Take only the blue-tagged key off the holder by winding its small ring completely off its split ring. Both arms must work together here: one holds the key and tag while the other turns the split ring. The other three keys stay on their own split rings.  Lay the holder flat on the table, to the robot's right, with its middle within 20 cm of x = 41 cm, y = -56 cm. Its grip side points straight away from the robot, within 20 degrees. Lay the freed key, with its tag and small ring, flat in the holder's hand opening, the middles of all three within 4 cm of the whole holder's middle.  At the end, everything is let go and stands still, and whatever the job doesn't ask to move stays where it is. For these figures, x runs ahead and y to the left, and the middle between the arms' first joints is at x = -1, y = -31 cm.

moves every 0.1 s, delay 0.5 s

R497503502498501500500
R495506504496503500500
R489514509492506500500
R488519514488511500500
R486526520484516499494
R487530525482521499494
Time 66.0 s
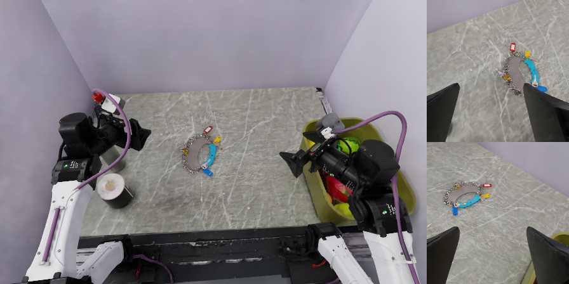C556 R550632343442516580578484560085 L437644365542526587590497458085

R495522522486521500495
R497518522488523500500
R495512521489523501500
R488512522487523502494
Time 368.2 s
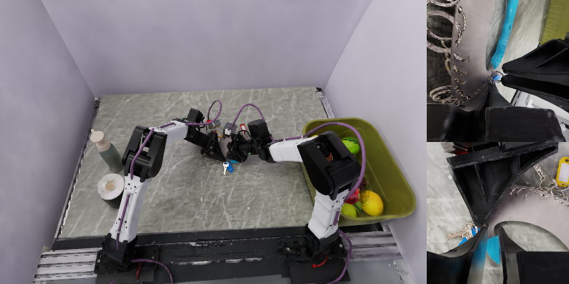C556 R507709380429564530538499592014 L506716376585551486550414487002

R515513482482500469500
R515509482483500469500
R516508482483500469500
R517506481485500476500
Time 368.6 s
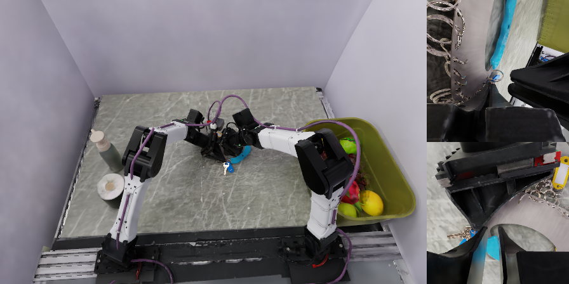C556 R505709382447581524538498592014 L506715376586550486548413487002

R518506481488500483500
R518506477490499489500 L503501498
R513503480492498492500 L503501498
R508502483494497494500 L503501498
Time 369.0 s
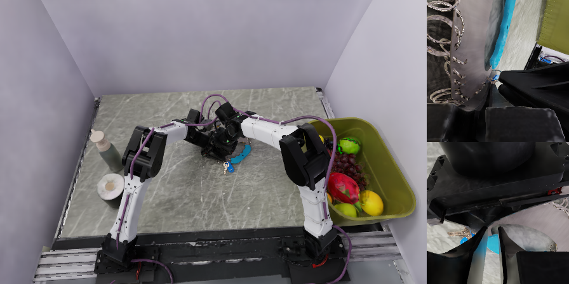C556 R504710382467593517538497593014 L506715376586550486548413487002

R506502485494497495500 L503501498
R505502486495497496500 L502501498
R503502487495497497500 L502501498
R502503488496497498500
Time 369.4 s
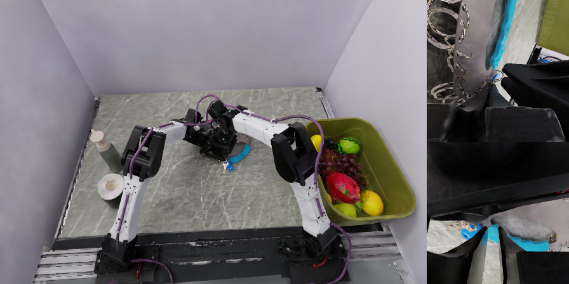C556 R507711382477596513540497592014 L505715377586549487548413488002

R501503490496497499500
R500503491497497499500
R500503492497497499500
R499503492498497499500
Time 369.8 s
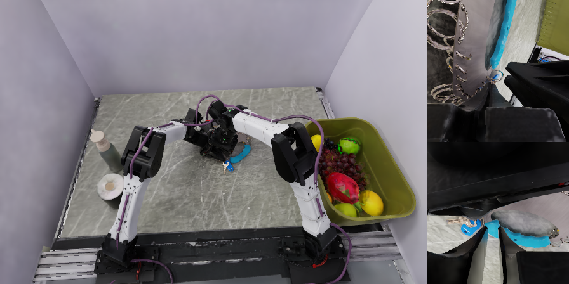C556 R509711381479597512540498591014 L505715377586549487548413488002

R499503492498497499500
R500503492499497501500
R501502492499497503500
R502502492500497505500
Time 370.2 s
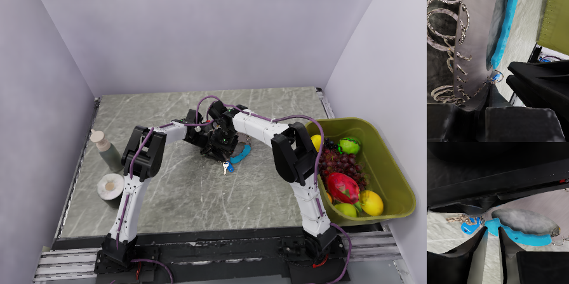C556 R509711380480597511540498591014 L505716377586549486548413488002

R501499493501497507500
R499490504505501509500 L498499503
R498486511506503508500 L497499504
R498485514507504508500 L498498503
R497484515507504507500 L498499503
R497484515507504507500 L499499502
R496484514506504507500
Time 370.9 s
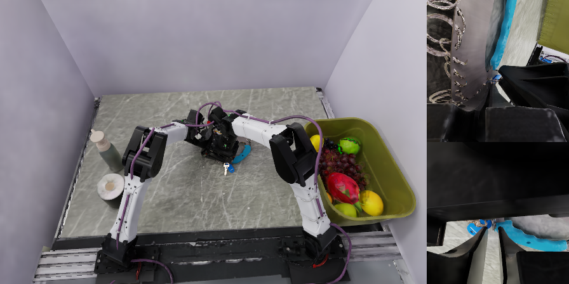C556 R511715374481598504535503594014 L506716376586550486548413487002

R496487513505504506500
R499492510503503504500 L498501499
R501499505501503501500 L498502498
R502503501 L498502498
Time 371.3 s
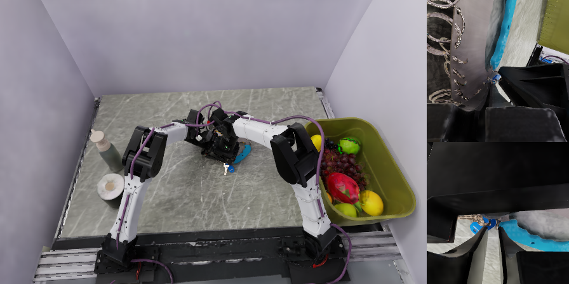C556 R510714374479598505534502594014 L506715377586549487548413486002

R501503499 L499501498
R501503499 L498502498
R501503499 L498502499
R501503499 L499502498
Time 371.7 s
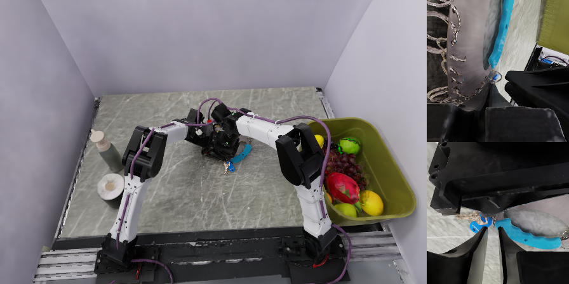C556 R509711377474596510536500593014 L507715377586549487548413486002

R501503499 L499502498
R501503499 L499501498
R501503499 L499502498
R501503499 L499502499
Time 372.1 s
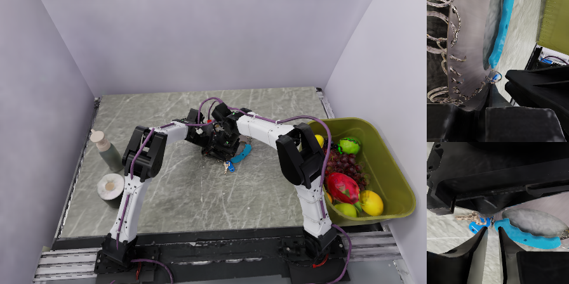C556 R509711377474596510537500593014 L507715377586549487548413486002

R501503499 L498502499
R501503499 L499501498
R501502499 L499501498
R501502499 L499501499
R501502499 L499501499
R500502499 L499501499
R500502500
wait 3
R499499501
R499498501
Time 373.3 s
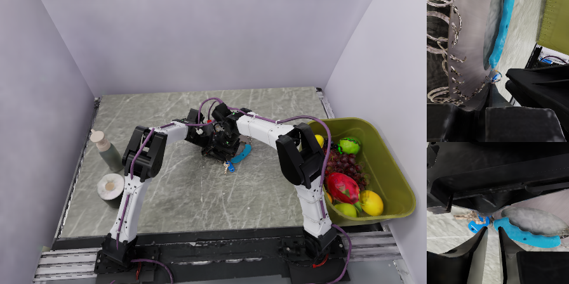C556 R509711377475596510537500593014 L506715377586550486548413487002

R499498501
R499498500
R499500500
R498501500
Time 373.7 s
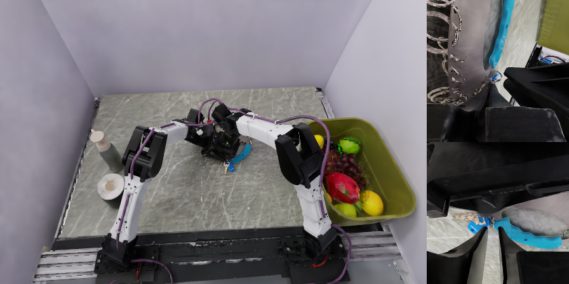C556 R510712377475597509537501593014 L506715377586550486548413487002

R498502500
R498503501
R498504501
R498505502
R499505502
R499505502
R498503502
R498503502
R498503502
R499503502
R500503500
R500502499
R501502498
R502502497
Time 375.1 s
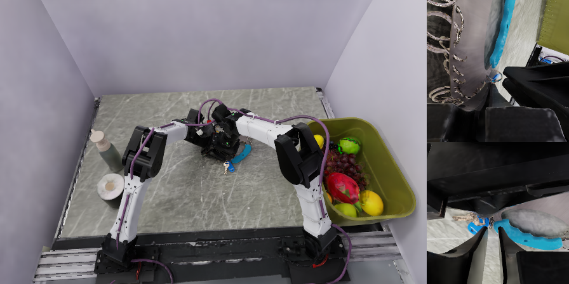C556 R509712377475596509537501593014 L506715377586550486548413487002

R502502497
R502502497
R501501498
hold
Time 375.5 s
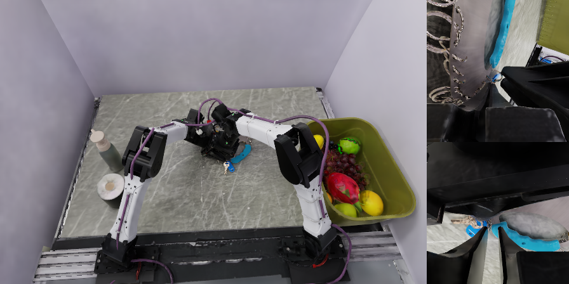C556 R509712378474596511537500593014 L506715376586550486548413487002

hold
hold
R500500499
R499501498
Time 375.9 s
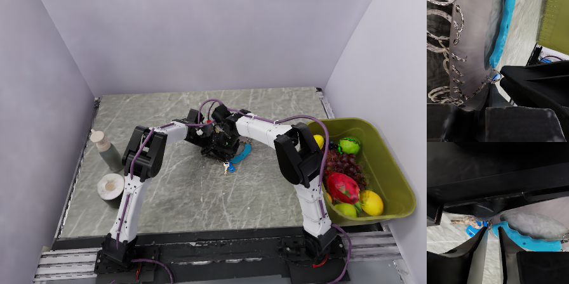C556 R509713377475596510537500593014 L506715376586550486548413487002

R499501498
R498501498
R498501499501500501495
R498500499501500501495
R498499500
R497496502
R496496503
R497496502
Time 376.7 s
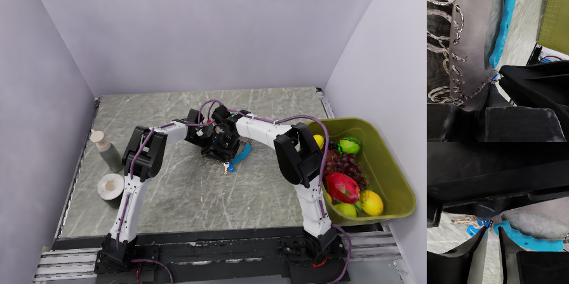C556 R509714377475596509538501593013 L506715376586550486548413487002

R498496502501500501495
R499496501501500500495
R499496501501500500495
R499496501
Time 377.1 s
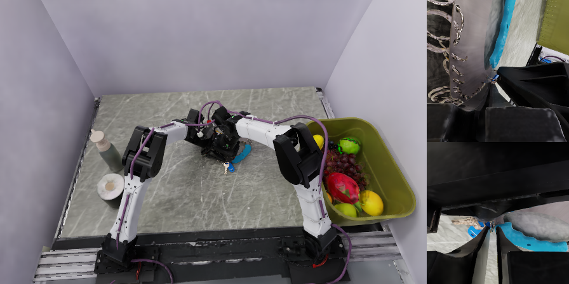C556 R509715376475597509538501593009 L506715376586550486548413487002

R499496501
R499496501
R499496501500500501504
R499497501
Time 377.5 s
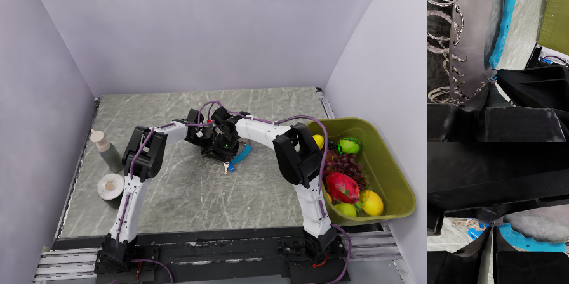C556 R509715376475596510538500593003 L506715376586550486548413487002

R500496501503500507500
R501495500506500513500
R502494500508500519500 L500500499
R501493499508499523500
R500494501508498524500
R500495501509498524500 L498501501501500502500
R500496502510498524500 L497501502
R500496502510498524500 L497501502
R500496502510498524500 L497501502
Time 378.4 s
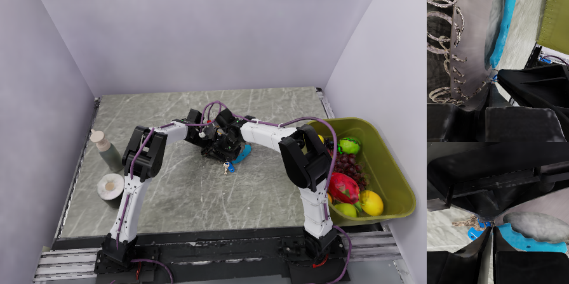C556 R510714376464592516538499592003 L507715376586549485548413488002

R500496503510498524500 L497500502
R500496503510498524500 L497500502
R501495503510499524500 L498499502
R501495503511499524500 L498498502
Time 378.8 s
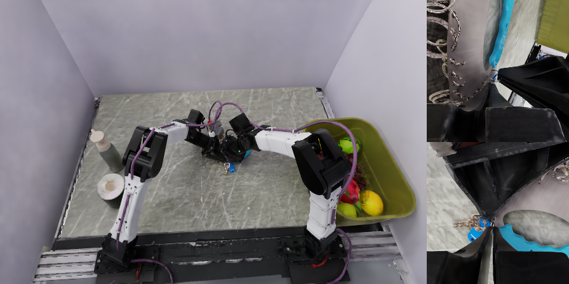C556 R510713375445581523538500592003 L507715375586549485548413488002

R502494503511499524500 L498498502501499501500
R502494503511499524500 L499497502
R503495504511499524500 L499497502
R502497504511499525500 L498499502
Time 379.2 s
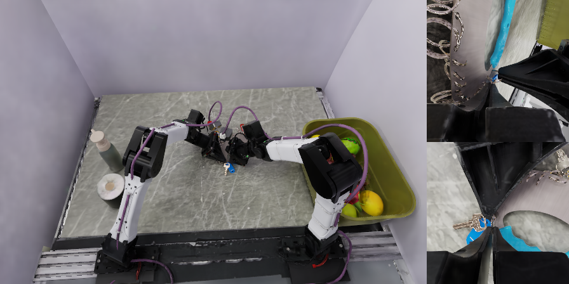C556 R510713375429565528538501593003 L506715375585550485549413488002

R502498503512499525500 L498500501501499502500
R502496502513499525500
R503494501513499524500 L499497499
R504493501511499518500 L500497498
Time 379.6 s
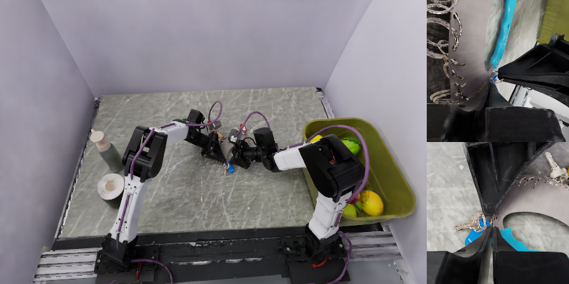C556 R511712374416544533538502593003 L506715375585551485549414487002

R504493499507500511500 L501498496
R505494498504500506500 L502500495
R505495498503500503500 L502500495
R505497498503500503500 L502502496
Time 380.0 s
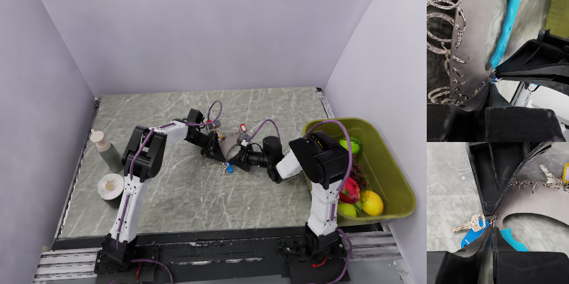C556 R510712376409521536537503593003 L505715377584553487551415487002

R505498498504500502500 L502502496
R505498499504500502500 L502503496
R504498500503499501500 L501503497
R502498501 L501503498
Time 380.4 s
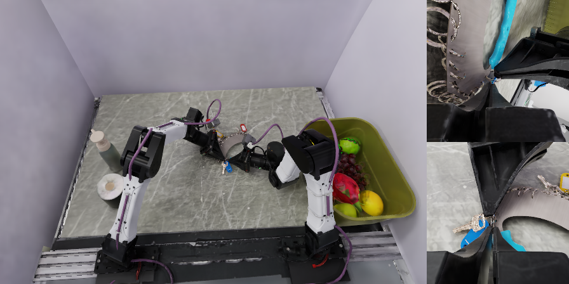C556 R510711376408516536537504593003 L505714377584553488551415486002

R502498502 L500503500
R501499503 L499503501
R501499503 L499503501
R501499503 L499503501
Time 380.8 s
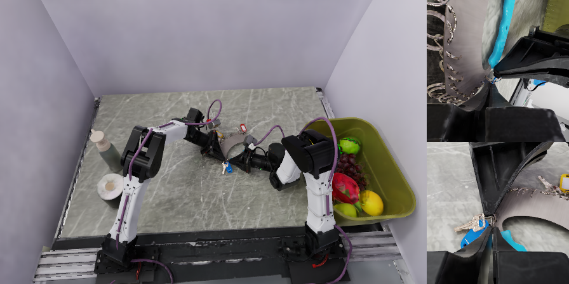C556 R511711374407513535536503593003 L506714376585552486550415486002

R501499503 L499503501
R501499503 L499503501
R501499503 L499503501
R501499503 L499503501
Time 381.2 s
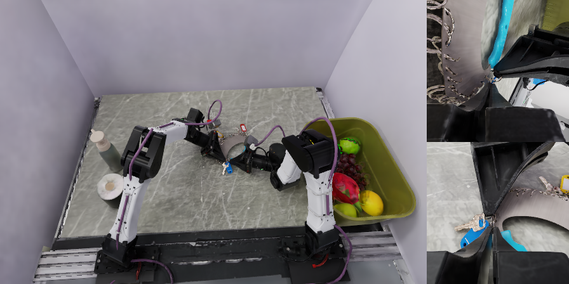C556 R511711374407513535535503593003 L506714376585551486550414486002

R501499502 L499503501
R500499502 L499503500
R500499502 L499503500
R500499502 L499503501
R501499502 L500503501
R500499502 L499503501
R500499502 L499503501
R500499502 L499503500
R500499502 L500503500
R500499502 L499503500
L499503500
L500503500500500501490
L500504500
L500504500
L501504499
L501505499
L501505499
L501505499
L500505498
L500505498
L500505498
L500505498
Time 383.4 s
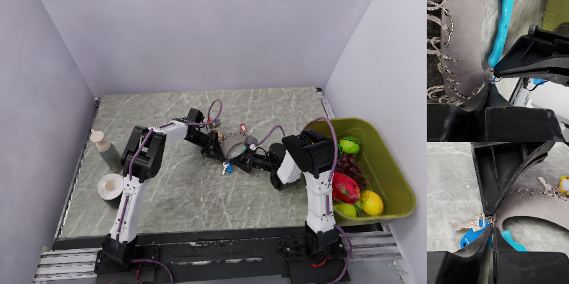C556 R511711375407513535536502593003 L506714376585551487550414486002

L500505498
L500504498
R500498500 L500503498
R500498500 L500503498
R500498500 L500503498
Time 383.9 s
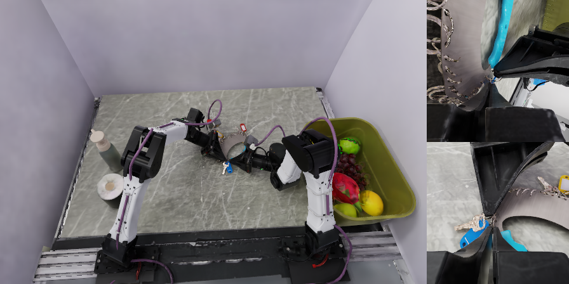C556 R511711375407513535536502593003 L506714376585551487550414486002

R500498500 L500502498
R500498500 L501501497
R499498500 L501500497
R499498500 L501499496
R500498500 L501499497
R500498500 L501499496
R500498500 L501499497
R499498500 L501499496
R500498500 L501499496
R500498500 L501499496
L501499497
R500498500 L501499497
R500498500501500501508 L501499497
L501499497
L501498497
L501497497
R499501498 L501497497
R499502498 L501497498
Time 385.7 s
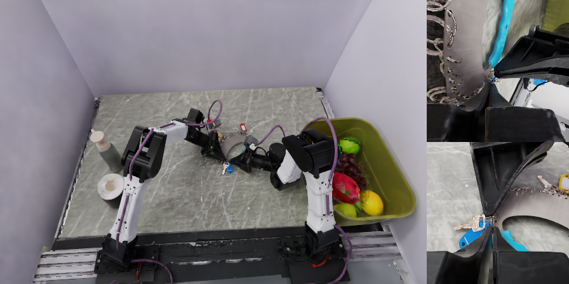C556 R512711375407513535536502593003 L506714376585552487550415486002

R500501499 L500497498
R500501499 L500497499
L500497499
L501497499
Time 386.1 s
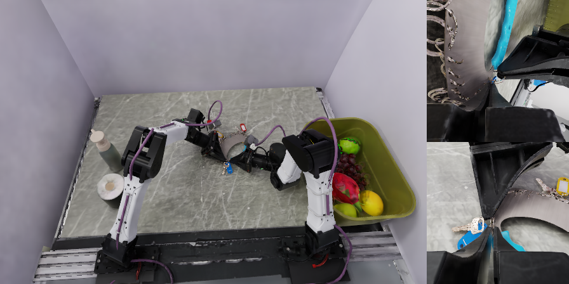C556 R512711375407512536536501593004 L506715376584552487551415487002

L501497498
L500497499
L500497499
R500502499 L499497499
R500502499 L500497499
R500502499 L499497499
R500503499 L499497499
R500503499 L499497499
R500503500 L499497499
R500503500 L499496499
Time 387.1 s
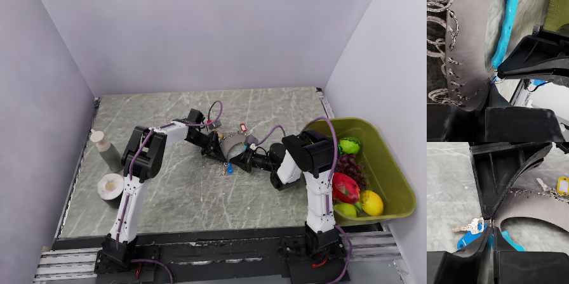C556 R511711375407512535536502593003 L506715375584552487551415487002

R500502501 L499496500
R500502501 L500495500
R501502501 L500495500
R501502501 L500495500
